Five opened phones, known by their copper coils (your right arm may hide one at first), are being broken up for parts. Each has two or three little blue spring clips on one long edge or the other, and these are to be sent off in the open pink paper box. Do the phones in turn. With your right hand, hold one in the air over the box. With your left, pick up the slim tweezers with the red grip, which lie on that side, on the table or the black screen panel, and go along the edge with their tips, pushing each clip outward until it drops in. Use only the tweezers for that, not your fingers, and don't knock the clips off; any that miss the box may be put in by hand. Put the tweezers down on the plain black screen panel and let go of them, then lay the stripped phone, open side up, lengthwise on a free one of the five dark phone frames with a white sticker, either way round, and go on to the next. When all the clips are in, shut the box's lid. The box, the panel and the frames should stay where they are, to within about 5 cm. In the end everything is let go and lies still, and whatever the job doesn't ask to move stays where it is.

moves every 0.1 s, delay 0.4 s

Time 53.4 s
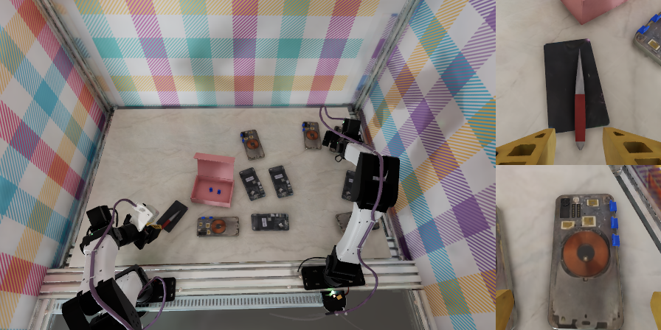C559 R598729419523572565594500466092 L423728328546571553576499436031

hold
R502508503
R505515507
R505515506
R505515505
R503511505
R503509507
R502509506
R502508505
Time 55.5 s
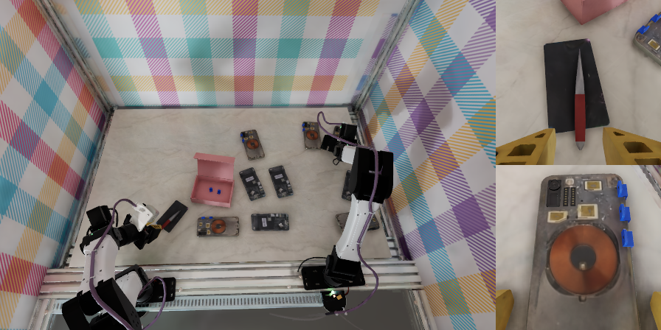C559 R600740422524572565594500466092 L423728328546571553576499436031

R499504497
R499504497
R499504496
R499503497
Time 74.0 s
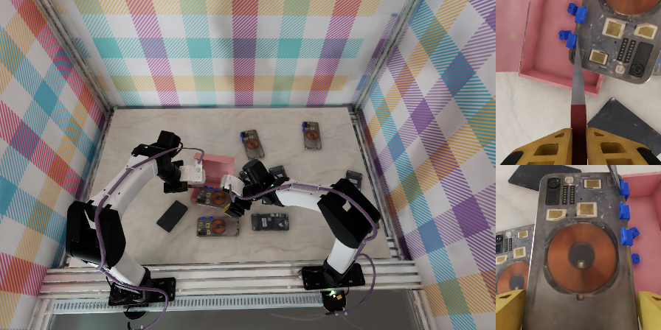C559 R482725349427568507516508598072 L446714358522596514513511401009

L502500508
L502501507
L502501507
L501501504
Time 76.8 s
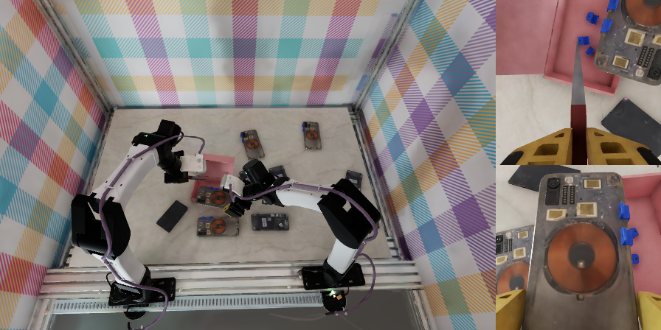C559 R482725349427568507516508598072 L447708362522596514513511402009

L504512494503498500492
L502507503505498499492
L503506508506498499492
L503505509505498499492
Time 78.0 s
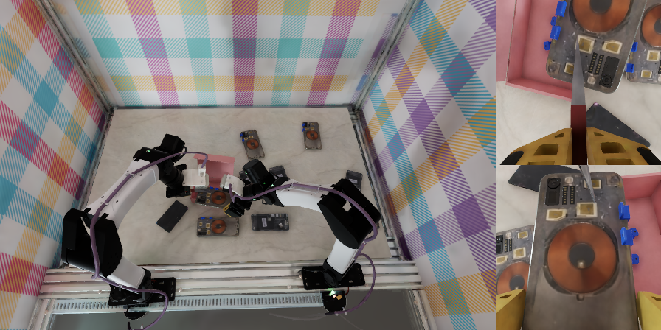C559 R482725349427568507516508598072 L450712352523597512512510401009

L501502506503498500492
L501502505503498500492
L501502504502498500492
L501502504502498500492
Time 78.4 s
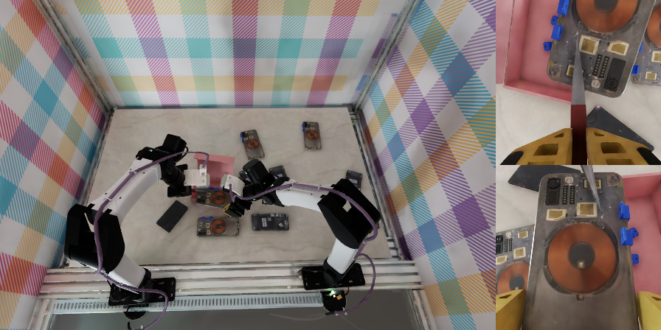C559 R482725349427568507516508598072 L450714353523597512512509401009

L500502503
L500503501
L500503500
L500502498
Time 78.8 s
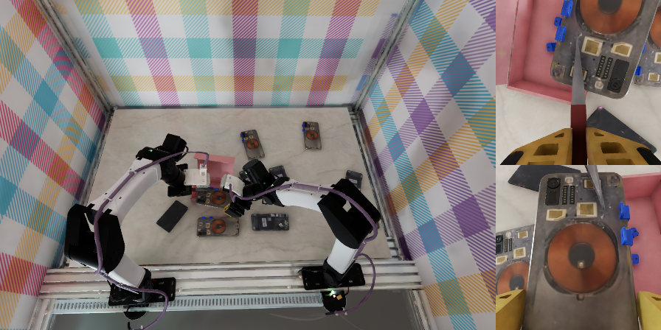C559 R482725349427568507516508598072 L450714354523596513513511401009

hold
hold
hold
hold
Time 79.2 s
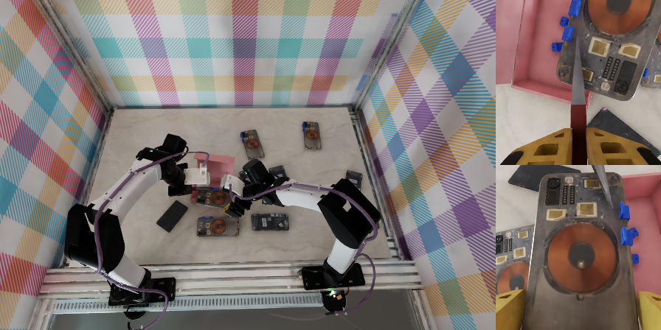C559 R482725349427568507516508598072 L450714355523596515514512402009

hold
L502501501
L504502502
L504502506
L503502509
L503501513
R498498502 L502499517
R497497501 L502498518
R497497501 L501497518
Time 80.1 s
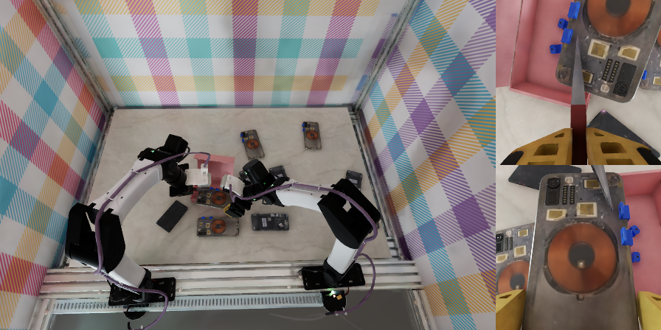C559 R483725349428569506517508598072 L451715355523596514513511402009

R497496500501499503490 L500497516
R497496500501499503490 L500496516
R498498500 L500496515
L500494516
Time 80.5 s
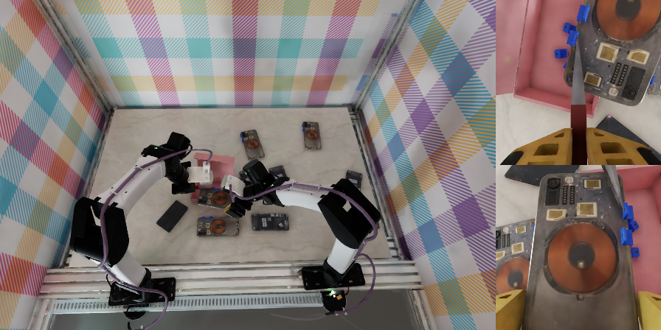C559 R483726349429570507518508598072 L453716358523596513513510401009

R501502498 L499494513
R502503498 L498494510
R503504498 L498494507
R503503498 L498494506
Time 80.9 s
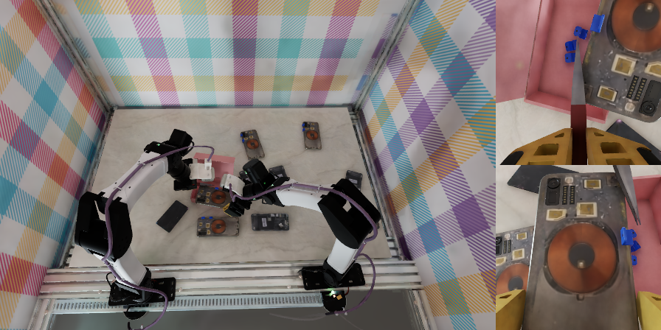C559 R482724349426567508516507598072 L453716361523596514513511401009

R502503498 L498494506
R502502498 L498494506
R502502499 L499495504
R502502499 L498498501
R502502499 L497501499
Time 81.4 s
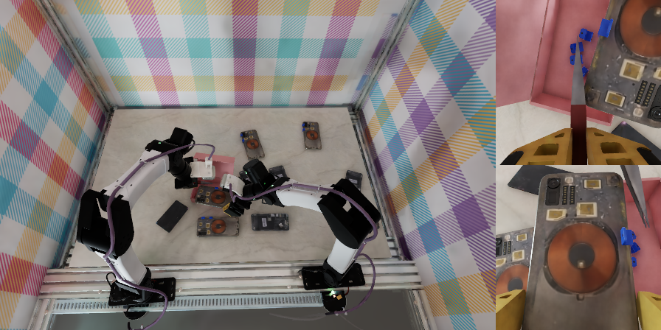C559 R482724349426567508516507598072 L454716363523596514513511402009

R501502499 L498501499
hold
hold
hold
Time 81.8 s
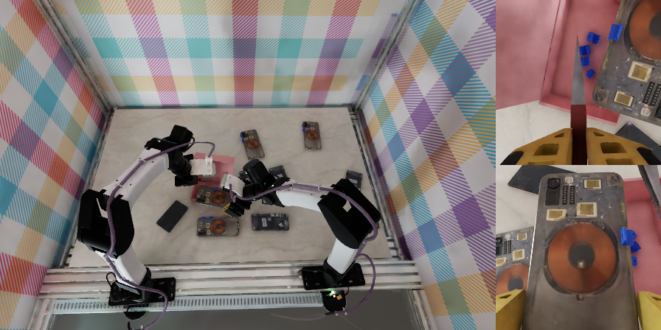C559 R482724349426567508516507598072 L454715364523596515514512402009

hold
hold
hold
hold
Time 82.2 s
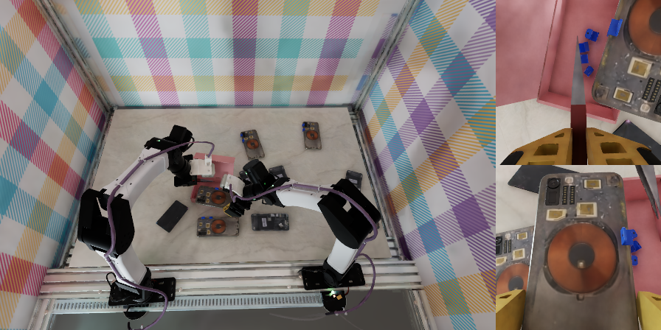C559 R482725349426567507516507598072 L453715364523596514513512402009

hold
L500490499
L499480498
L501476489
L501477478
L502483463
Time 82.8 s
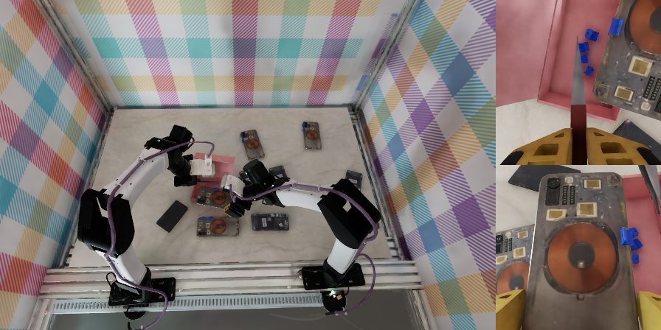C559 R482725349427568507516507598072 L453715364523596514513512402009

L503484456
L504490462
L504499469
L503507476
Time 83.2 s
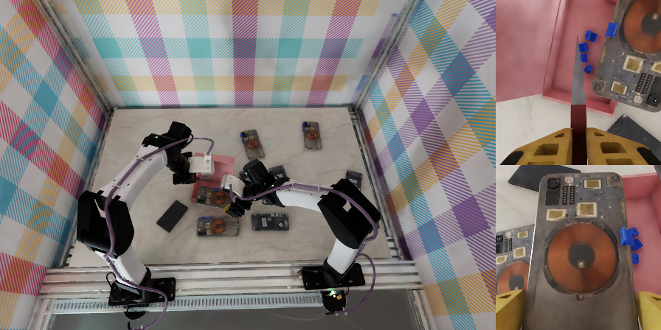C559 R482725349427568507516507598072 L453710363523596514513512402009

L503514483
L504513494502498500492
L503508502504497499492
L504506507505498499492
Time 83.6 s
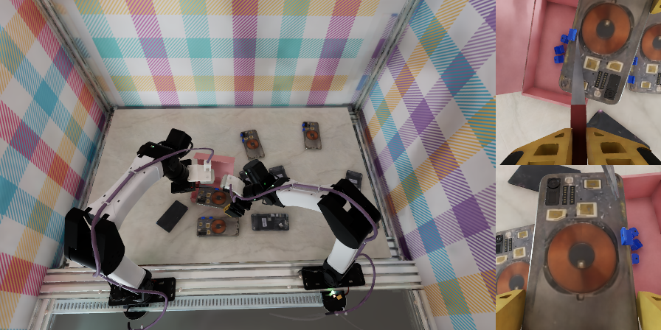C559 R482725349427568507516507598072 L454708352522597513512510401009

L505506507504498498492
L505507507503498499492
L504508505
L504510505
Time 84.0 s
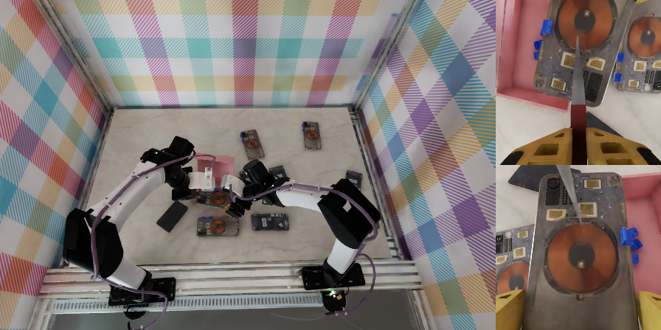C559 R482725349427568507516507598072 L454712350521597512512509401009

L504511506
L504511508
L504509507
L503506506
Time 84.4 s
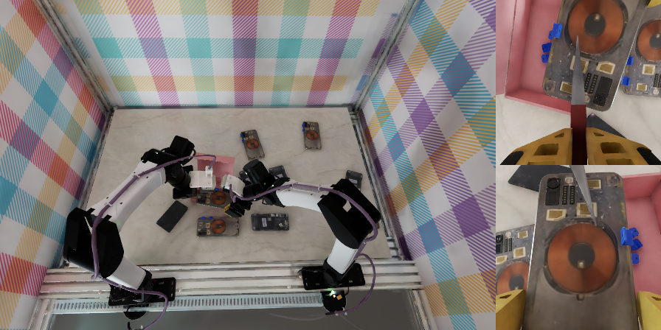C559 R482725349427568507516507598072 L455712351521597514512511401009

L503503505
L503503504
L502503504
L502503504
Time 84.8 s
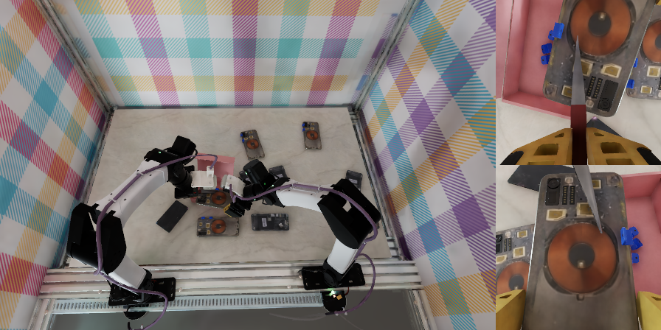C559 R483725349427568507516507598072 L455714352521597513512510401009

L502503502
L501503500
L501503498
L500503497
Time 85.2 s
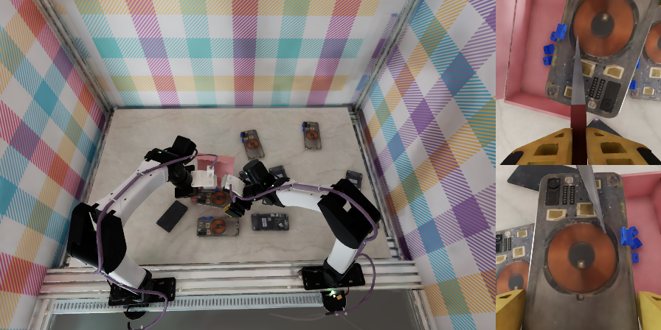C559 R483725349427568507517507598072 L456714353521597514513511401009

L501501498
hold
hold
hold
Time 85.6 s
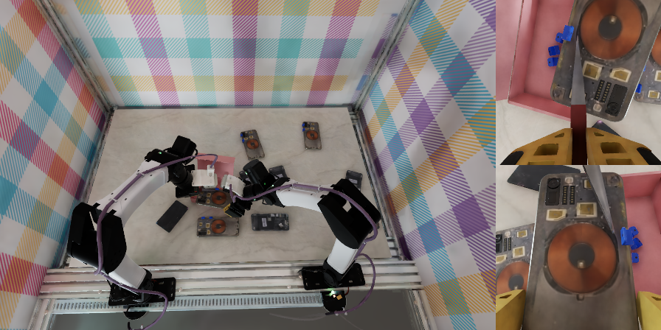C559 R483725349427568507517507598072 L456715354522596515514512402009

hold
hold
L500501502
L501501505
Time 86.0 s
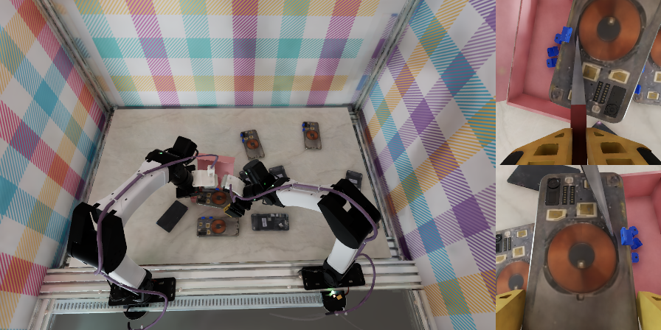C559 R483725349427568507517507598072 L456715354522597515514512402009

L502502508
L503502511
R499498500 L503501514
R498497500 L503499516
R497496500 L502498517
R497496500 L501497516
R497496499 L500497515
R497496499 L500496514
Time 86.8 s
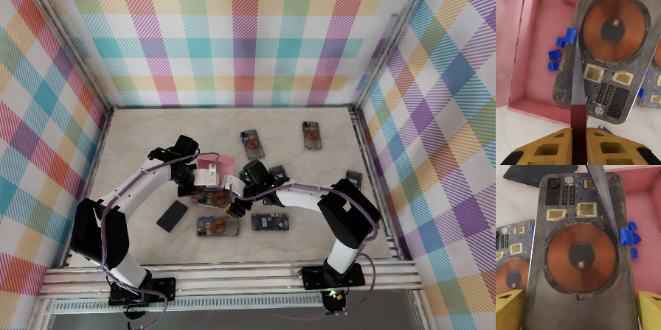C559 R483726349428569508518507598072 L457716356522597514514511402009

L500494515
L500493515
L500493513
R502502500 L499493508
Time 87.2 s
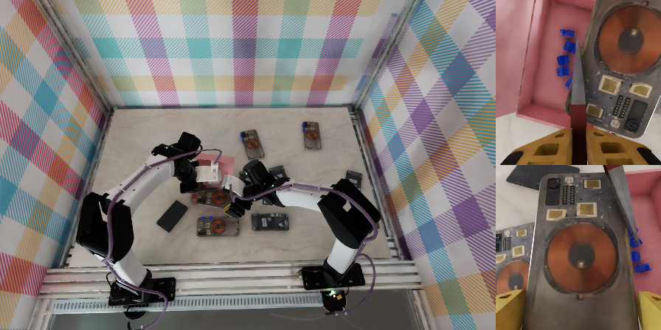C559 R482725349427568507517508598072 L459717359522597513514510402009

R502502500 L499494506
R502501500 L498494505
R502501500 L498494505
R502501500 L498494505
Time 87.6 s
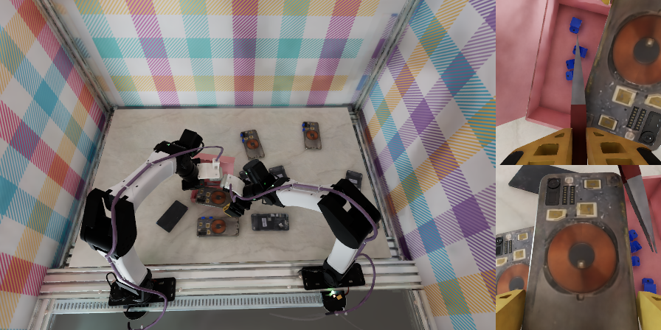C559 R482724349426567507516507598072 L459717362522597514514511402009

R502501500 L498495504
R502501500 L498497502
R502501500
R501501500
R501501500
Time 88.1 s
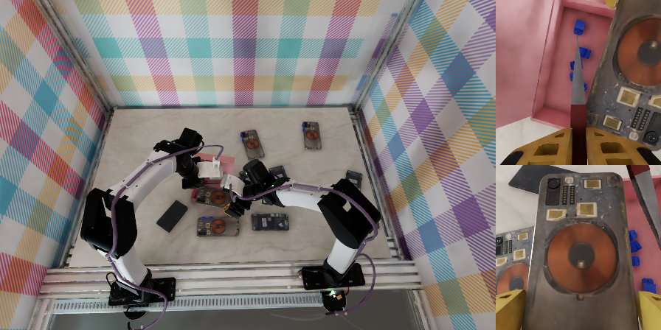C559 R482724349426567507516507598072 L460715363522596516514513402009

hold
hold
hold
hold
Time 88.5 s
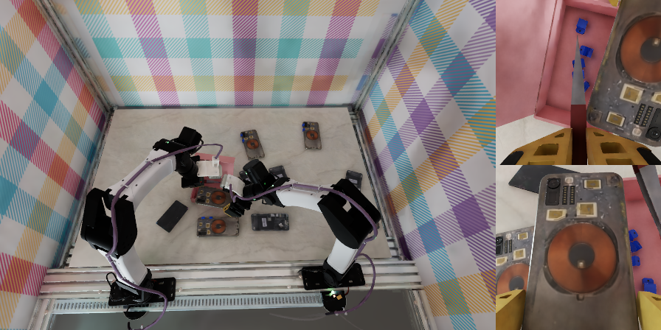C559 R482725349426567507516507598072 L459715363522596515513512402009

hold
hold
hold
L500494500
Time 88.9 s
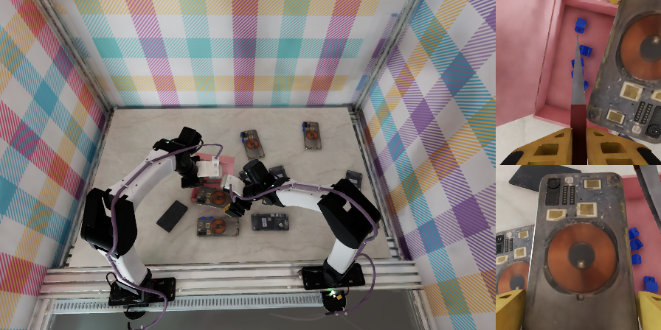C559 R482725349427568507516508598072 L459715363522597515513512402009

L500488500
L499481499501496497492
L498477497502492495492
L493477492502486491492
L491473488504480487492
L487475483506477484492
L486483481507476483492
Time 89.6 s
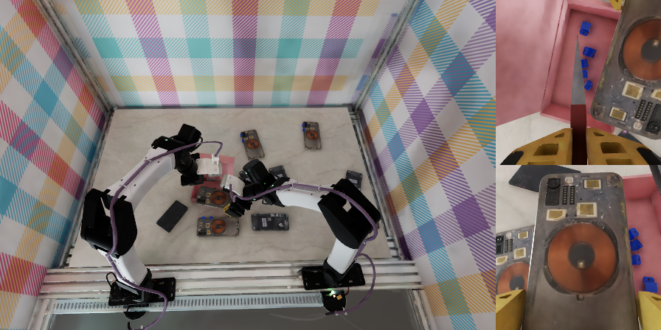C559 R482725349427568507516508598072 L459713364522596516514513402009

L486491485508476482492
L486495488509475482492
L485497489510475481492
L485497489511475481492
